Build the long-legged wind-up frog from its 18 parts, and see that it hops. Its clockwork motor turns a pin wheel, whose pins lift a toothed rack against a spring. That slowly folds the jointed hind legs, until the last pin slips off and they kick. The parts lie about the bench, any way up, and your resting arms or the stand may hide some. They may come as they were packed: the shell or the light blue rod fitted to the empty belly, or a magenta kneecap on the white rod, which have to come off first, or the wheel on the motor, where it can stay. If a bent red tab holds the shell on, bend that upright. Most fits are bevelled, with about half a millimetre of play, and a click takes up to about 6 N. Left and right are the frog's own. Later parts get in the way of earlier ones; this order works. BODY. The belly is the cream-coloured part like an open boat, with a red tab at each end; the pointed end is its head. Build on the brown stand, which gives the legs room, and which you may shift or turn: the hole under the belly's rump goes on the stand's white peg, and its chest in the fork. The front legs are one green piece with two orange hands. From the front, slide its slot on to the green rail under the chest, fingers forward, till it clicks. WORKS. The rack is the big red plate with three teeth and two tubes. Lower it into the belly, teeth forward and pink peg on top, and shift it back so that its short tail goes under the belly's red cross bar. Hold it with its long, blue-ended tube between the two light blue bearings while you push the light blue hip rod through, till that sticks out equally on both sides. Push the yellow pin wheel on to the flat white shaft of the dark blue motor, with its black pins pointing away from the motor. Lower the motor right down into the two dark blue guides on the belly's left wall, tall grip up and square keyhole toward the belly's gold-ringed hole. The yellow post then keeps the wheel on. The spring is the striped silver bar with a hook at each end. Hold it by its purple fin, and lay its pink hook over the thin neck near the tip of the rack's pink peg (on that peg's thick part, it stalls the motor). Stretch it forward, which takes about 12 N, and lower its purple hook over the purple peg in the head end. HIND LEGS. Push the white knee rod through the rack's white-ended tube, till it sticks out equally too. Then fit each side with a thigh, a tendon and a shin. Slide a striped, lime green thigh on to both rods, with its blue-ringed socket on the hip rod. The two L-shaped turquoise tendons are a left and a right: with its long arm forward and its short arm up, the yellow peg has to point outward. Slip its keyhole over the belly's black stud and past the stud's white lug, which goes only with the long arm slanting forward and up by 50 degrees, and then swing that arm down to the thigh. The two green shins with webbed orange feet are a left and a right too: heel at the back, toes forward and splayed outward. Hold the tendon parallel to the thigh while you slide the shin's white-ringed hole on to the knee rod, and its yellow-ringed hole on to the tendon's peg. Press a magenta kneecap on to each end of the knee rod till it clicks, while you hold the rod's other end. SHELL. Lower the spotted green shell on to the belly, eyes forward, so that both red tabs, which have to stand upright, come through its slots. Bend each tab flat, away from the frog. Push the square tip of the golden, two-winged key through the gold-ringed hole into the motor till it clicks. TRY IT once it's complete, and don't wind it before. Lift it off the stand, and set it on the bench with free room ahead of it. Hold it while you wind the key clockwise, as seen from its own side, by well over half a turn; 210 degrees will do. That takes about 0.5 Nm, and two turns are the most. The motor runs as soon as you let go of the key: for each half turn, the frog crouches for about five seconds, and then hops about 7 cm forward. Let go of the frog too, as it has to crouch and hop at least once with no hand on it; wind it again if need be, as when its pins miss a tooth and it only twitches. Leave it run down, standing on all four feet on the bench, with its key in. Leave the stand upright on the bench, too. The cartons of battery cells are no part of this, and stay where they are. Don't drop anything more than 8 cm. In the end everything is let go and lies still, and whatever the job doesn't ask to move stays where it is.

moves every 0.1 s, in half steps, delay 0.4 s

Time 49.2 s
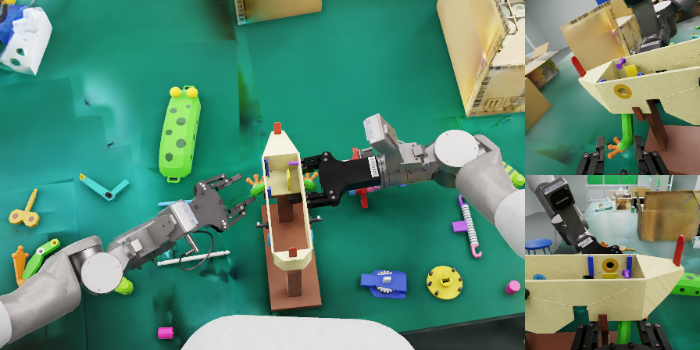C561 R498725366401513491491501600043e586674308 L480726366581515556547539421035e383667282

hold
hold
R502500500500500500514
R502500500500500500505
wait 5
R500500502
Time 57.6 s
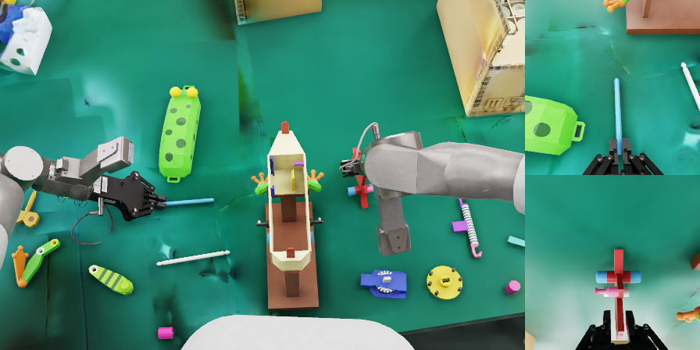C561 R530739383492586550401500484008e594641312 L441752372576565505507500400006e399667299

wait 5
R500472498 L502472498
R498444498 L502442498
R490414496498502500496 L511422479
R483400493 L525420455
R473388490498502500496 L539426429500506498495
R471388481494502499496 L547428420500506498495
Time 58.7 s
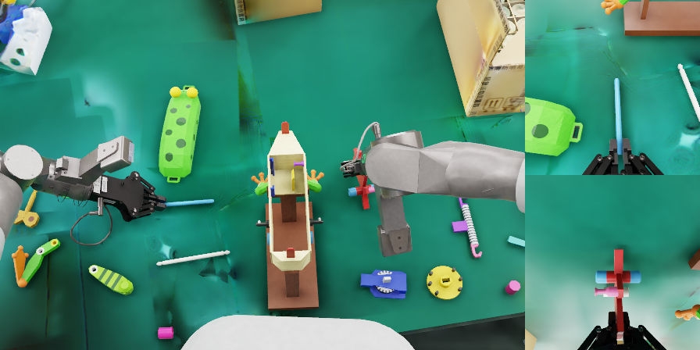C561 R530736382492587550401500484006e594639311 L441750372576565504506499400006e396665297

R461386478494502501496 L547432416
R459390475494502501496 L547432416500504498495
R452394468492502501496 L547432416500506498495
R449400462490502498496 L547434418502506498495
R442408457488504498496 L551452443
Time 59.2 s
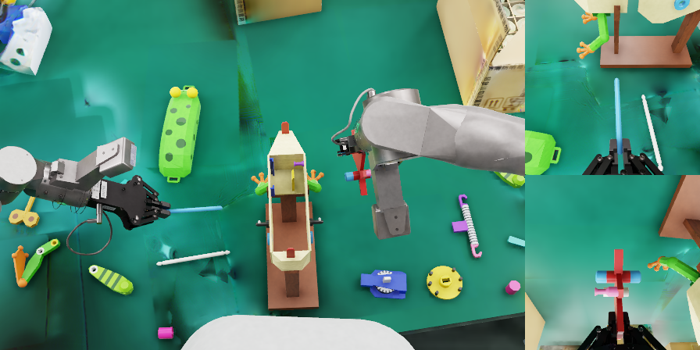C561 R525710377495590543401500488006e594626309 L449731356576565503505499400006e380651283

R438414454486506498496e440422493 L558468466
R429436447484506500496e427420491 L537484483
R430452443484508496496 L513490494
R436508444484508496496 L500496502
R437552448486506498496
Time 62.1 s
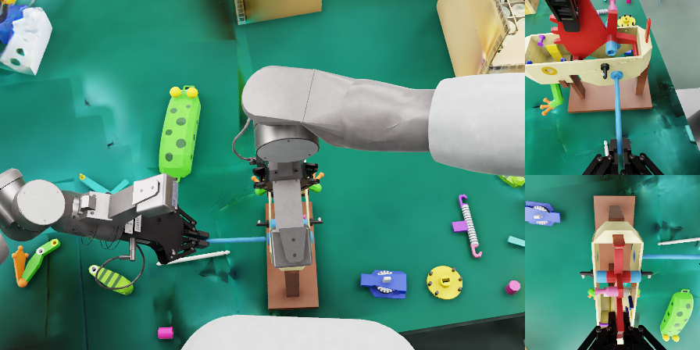C561 R498701352500598518400501499006e566604310 L467718339576565506502507400006e373645271

L506500499
hold
hold
hold
hold
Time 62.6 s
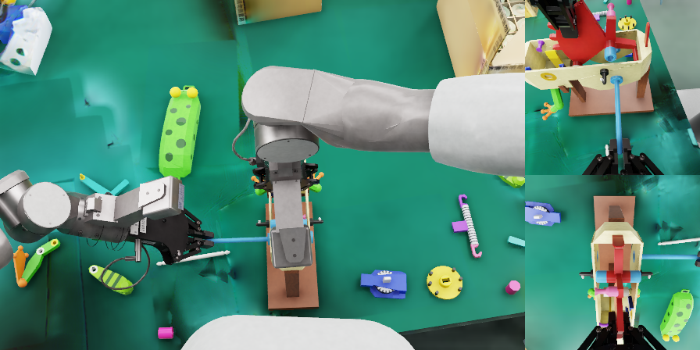C561 R498701352500598518400501499006e566604310 L469718339576565507502508400006e373645272

R502502500
R502504498500500502496
R502506498
R502506500
R502506500
R500506500
R500506500
R500504500
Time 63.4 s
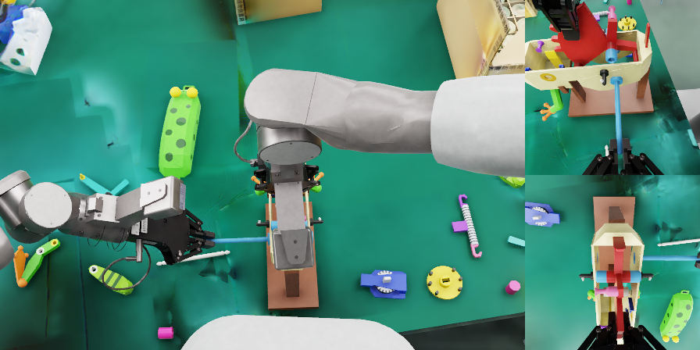C561 R498702351500598518400500498006e566604310 L469718339576565507502508400006e374645272

R500506500
R500506500
R500506500
R500506500
R500504500
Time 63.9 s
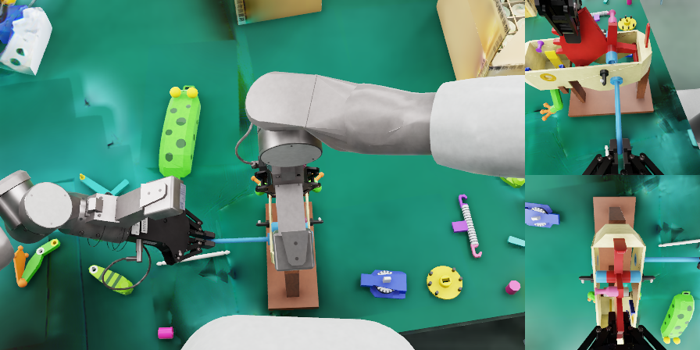C561 R498703351500598518400500499006e566605311 L469718339576565507502508400006e374646272

hold
hold
hold
R499508504
R500514510502498500496
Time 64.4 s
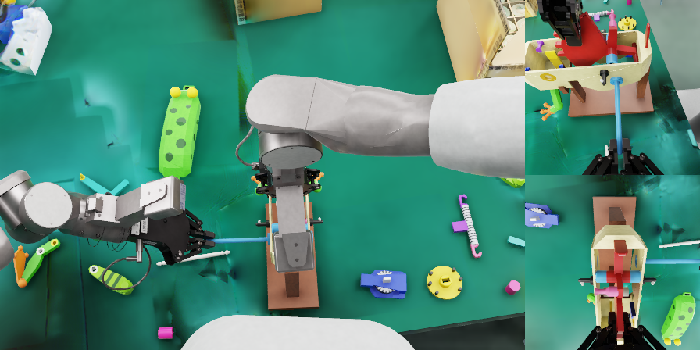C561 R498704351500598518400500499006e566606311 L469718339576565507502508400006e374646272

R501520508
R501520504
R500522502
R500522502
R500520500
R502520500
R501512496e507516507
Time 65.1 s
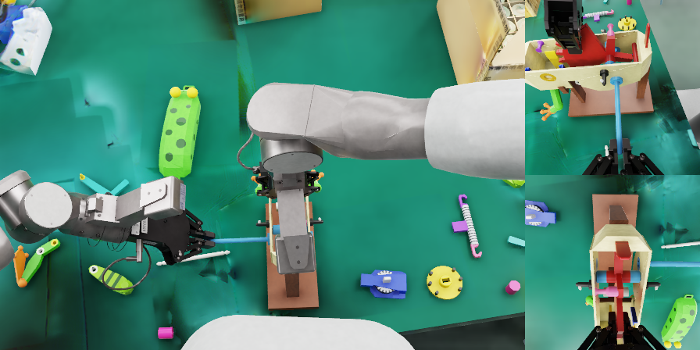C561 R498708353499598518400500498006e565608312 L469718339576565507502508400006e374646272

R501506492e509512505
R500500488
R500498490
R501498496
hold
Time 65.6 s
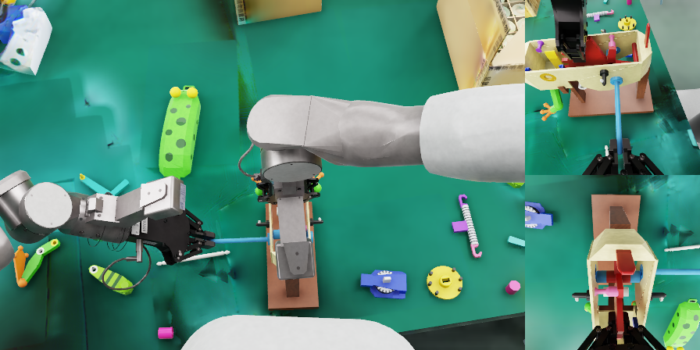C561 R498713352499598519400500498006e565610314 L469718339576565507502508400006e374646272

hold
hold
R500496500
R500494500
R500496500
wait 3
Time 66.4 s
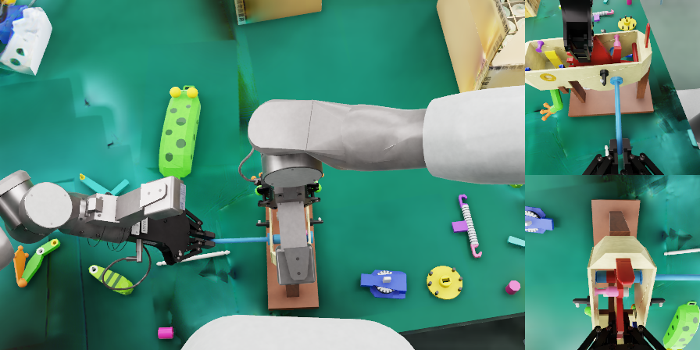C561 R498712351499598518400500498006e566610314 L469718339576565507502508400006e374646272

L504500501
L506500501
L508500499
L510500500
L508500499
L506500499
L506500499
L508500499
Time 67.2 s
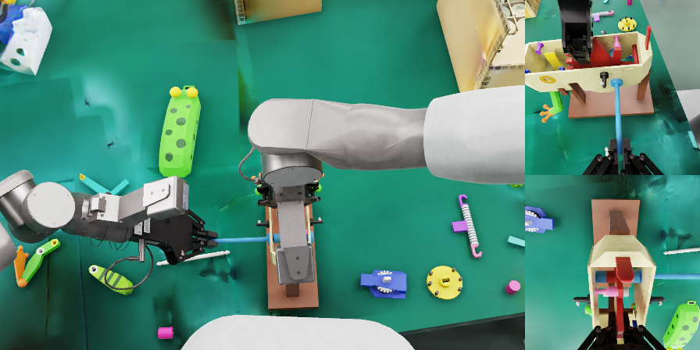C561 R498712351499598519400500498006e566610314 L470718339576565507502508400006e374646272

L510500500
L508500499
L506500499
L508500499
L510500500
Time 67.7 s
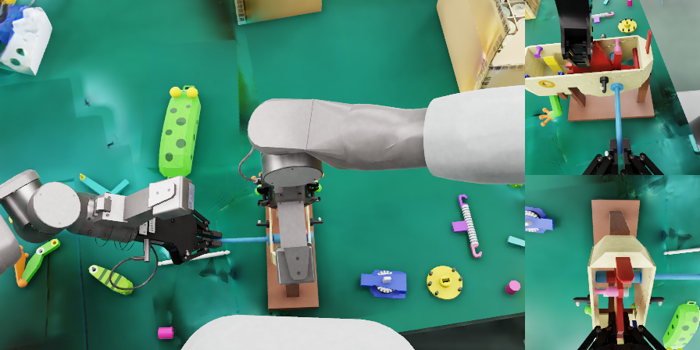C561 R498712351499598518400500498006e566610314 L472718339576565507502508400006e374646274

L510500500
L506500499
L506500499
L508500499
L510500500
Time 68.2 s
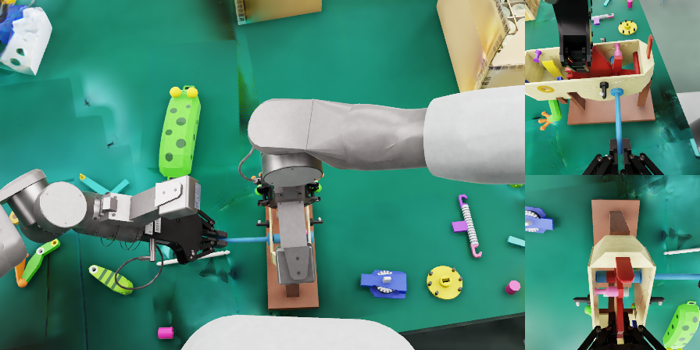C561 R498712351499598518400500498006e566610314 L474718339576565507502508400006e375646275

L510500500
L506500499
L506500499
L508500499
L510500500
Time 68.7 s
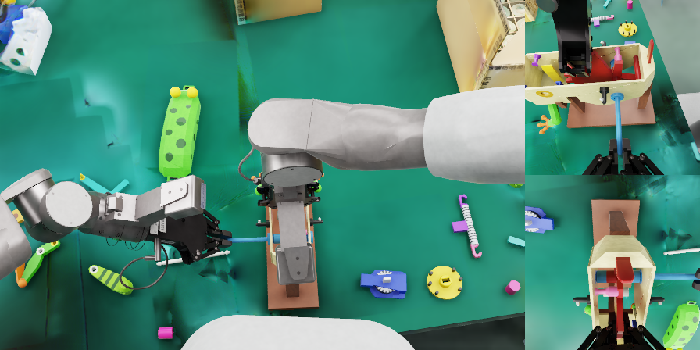C561 R498712351499598518400500498006e566610314 L476718339576565507502508400006e375646276

L510500500
L506500499
L506500499
L508500499
L510500500
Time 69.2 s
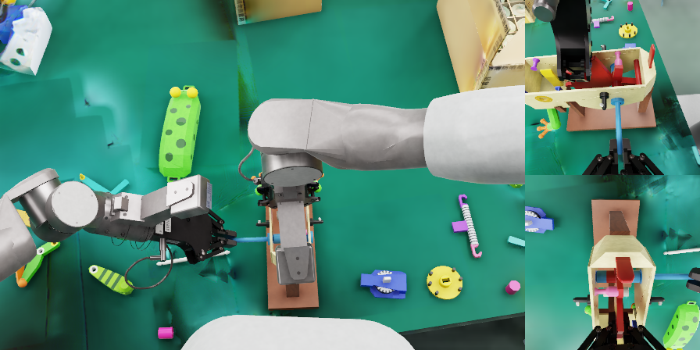C561 R498712351499598518400500498006e566610314 L478718339576565507502508400006e376646277

L510500500
L506500499
L506500499
L508500499
L510500500
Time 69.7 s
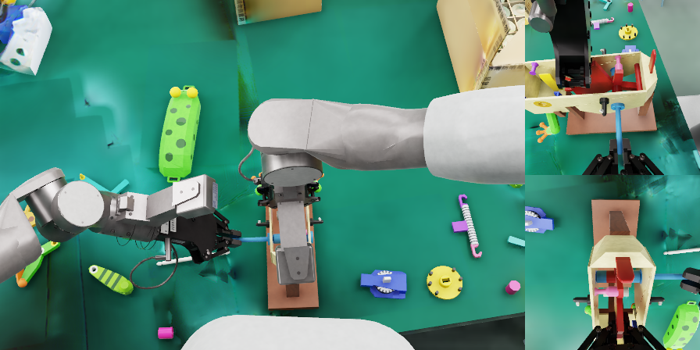C561 R498712351499598518400500498006e566610314 L479718339576565507502508400006e376646278

L508500499
L506500499
L506500499
L508500499
L510500500
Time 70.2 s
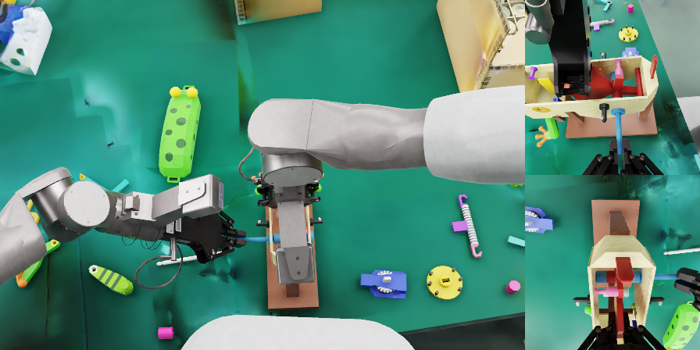C561 R498712351499598518400500498006e566610314 L481718339576565507502508400006e377646279

L510500500
L506500499
hold
hold
hold
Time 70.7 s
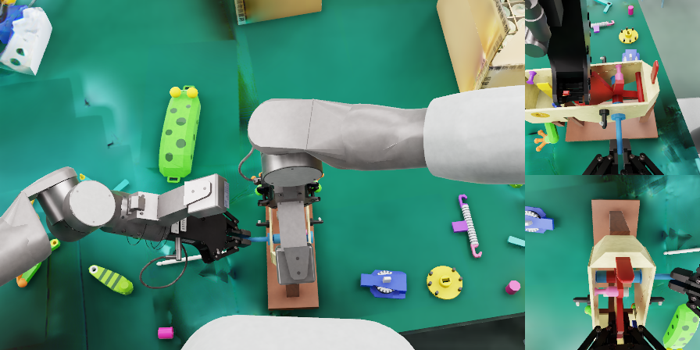C561 R498712351499598518400500498006e566610314 L483718340576565507502508400006e378647280

hold
R500500500500502500514
R500500500500502500507
hold
hold
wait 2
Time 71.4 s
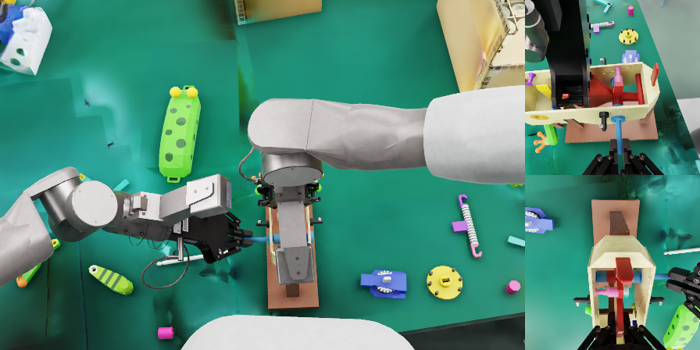C561 R498712351500598518400500498010e566610313 L483718339576565507502508400006e378647281

hold
R501476496
R501450492
R500436490
R500438490
R499462494
R498486500e495484491
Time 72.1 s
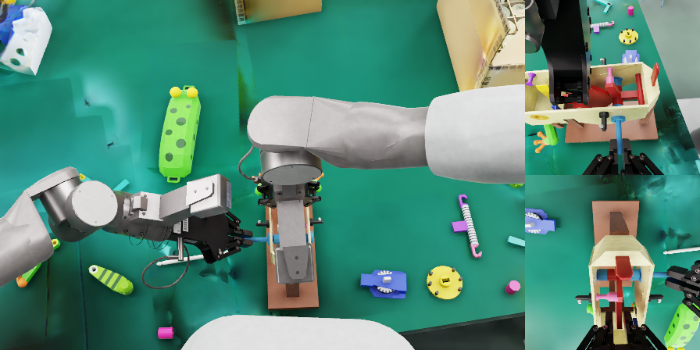C561 R499709350500598518400500499012e566609313 L483718339576565507502508400006e378647281

Re493490495
hold
R502502498
hold
hold
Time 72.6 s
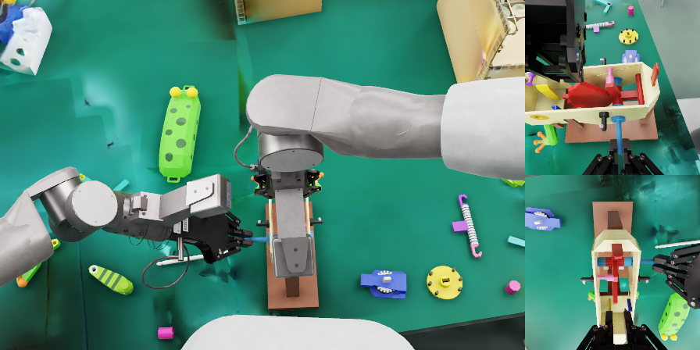C561 R498700349499598518400499499012e568604309 L483718339576565507502508400006e378647281

L508500501
L516500500
L518500499
L518500501
L518500501
L518500499
L510500500
